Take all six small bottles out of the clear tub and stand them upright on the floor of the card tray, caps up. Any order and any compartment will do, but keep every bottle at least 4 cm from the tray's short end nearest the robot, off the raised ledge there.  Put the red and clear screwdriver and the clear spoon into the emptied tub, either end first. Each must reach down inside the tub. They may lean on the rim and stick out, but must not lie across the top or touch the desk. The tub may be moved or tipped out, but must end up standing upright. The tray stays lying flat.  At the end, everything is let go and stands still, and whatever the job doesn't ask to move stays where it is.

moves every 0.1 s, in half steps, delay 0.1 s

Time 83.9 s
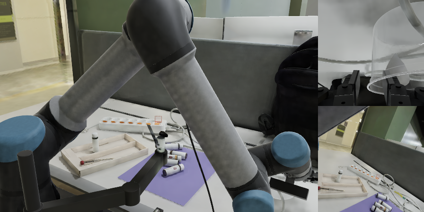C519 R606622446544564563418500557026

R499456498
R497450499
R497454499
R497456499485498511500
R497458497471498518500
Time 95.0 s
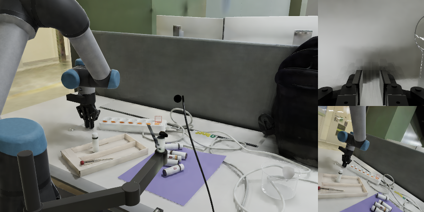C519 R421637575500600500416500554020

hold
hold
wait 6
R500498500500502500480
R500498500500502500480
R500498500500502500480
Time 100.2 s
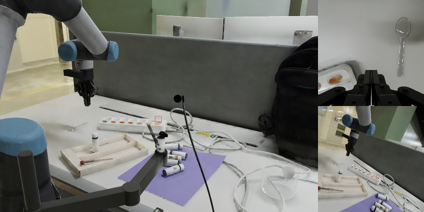C519 R420610575500600500416500554001

R479528506500500500523
R473536509500500500523
R471542508500502500510
R473542507
R471544508
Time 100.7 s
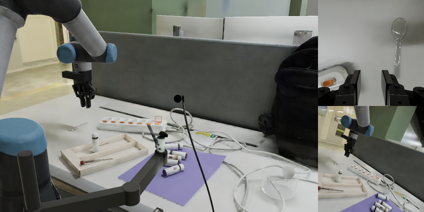C519 R418613576500600500416500555024

R471546508
R468548507
R468548507
R468550507
R470546506
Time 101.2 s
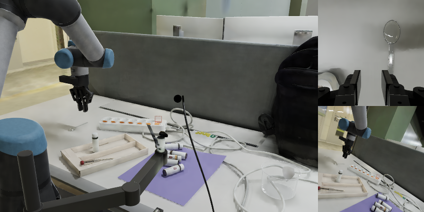C519 R413618577500600500417500555024

R471546508
R471546508
R471546508
R470546506
R472544505
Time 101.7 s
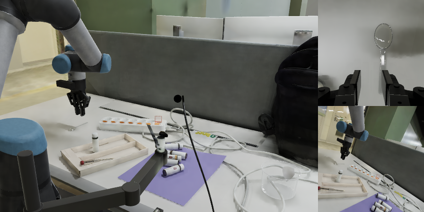C519 R410624578500600500417500555024

R472540505
R476538505
R482536503
R487536501
R491534499
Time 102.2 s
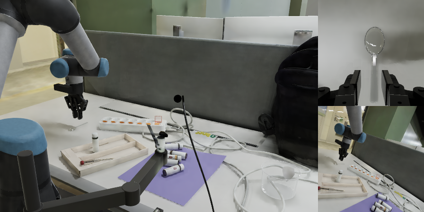C519 R407627579500600500417500555024

R493534499
R495532498
R497532497
R497530497
R496530495
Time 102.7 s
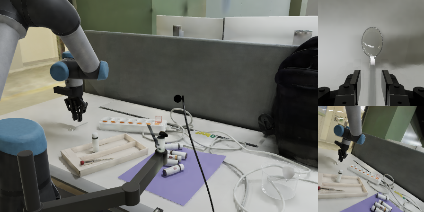C519 R406630580500600501417500555024

R496528495
R496526495
R495526493
R497524493
R497524493
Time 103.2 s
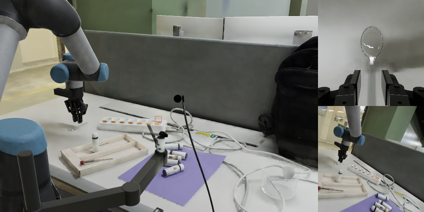C519 R406632580500600501417500555024

R497524493
R497524493
R497524493
R497522493
R497522493
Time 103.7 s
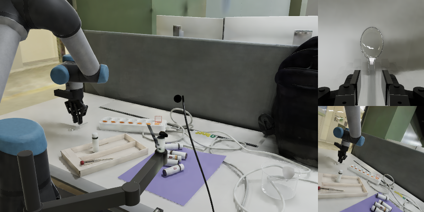C519 R406634580500600501417500555024

R497522493
R497522493
R497522493
R497522493
R497522493
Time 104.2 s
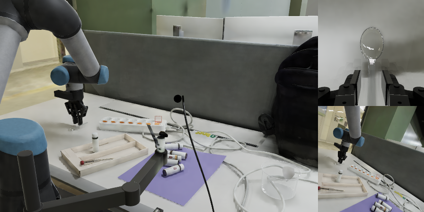C519 R406635580500600501417500555024

R497520493
R497518493
R497516493
R497516493
R498514494
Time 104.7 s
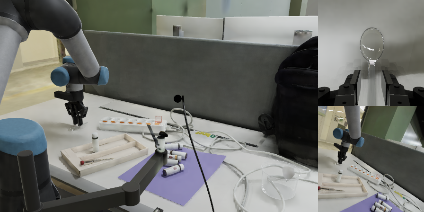C519 R406636580500600501417500555024

R496510495
R497506497
hold
hold
hold
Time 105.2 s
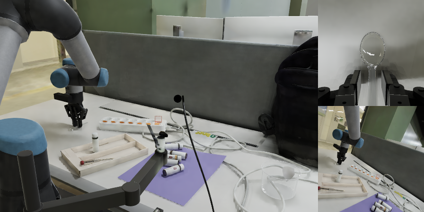C519 R406638579500600500417500555024

hold
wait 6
R501498502500500500476
R501498502500500500476
R501498502500500500476
hold
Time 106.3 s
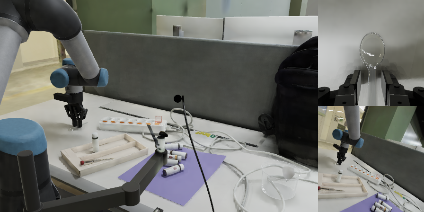C519 R405638579500600500417500555012

R501498502500500500489
R501498502500500500489
R503498501500500500489
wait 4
R500488500
R500476500
R500470500
R500464500
R500462500
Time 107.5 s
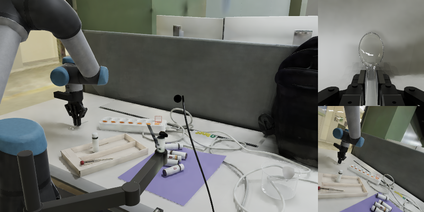C519 R406635579500600499417500555011

R500462500
R500460500
R500460500
R500458500
R500458500
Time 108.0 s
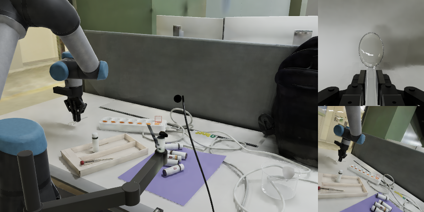C519 R406629579500600499417500555011

R500458500
R501458502
R501458502
R501458502
R500458500
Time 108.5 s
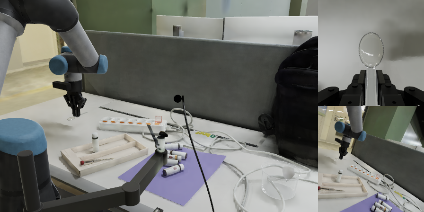C519 R406624579500600499417500555011

R500458500
R500460500
R500460500
R500460500
R500458500
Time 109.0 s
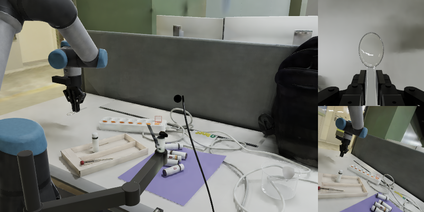C519 R406618579500600499417500555011

R500458500
R500458500
R500458500
R500458500
R501458502
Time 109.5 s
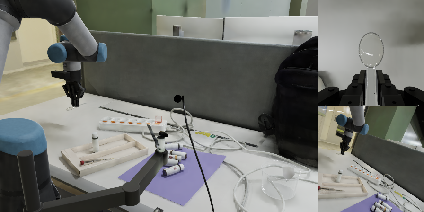C519 R406612579500600499417500555011

R501458502
R501458502
R500468500
R500478500
R500488500
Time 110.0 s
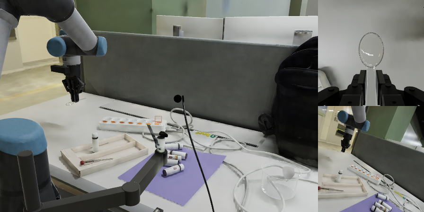C519 R406606579500600499417500555011

R500494500
hold
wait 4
R509500501501504502490
R538502502499510503490
R580504506497520508490
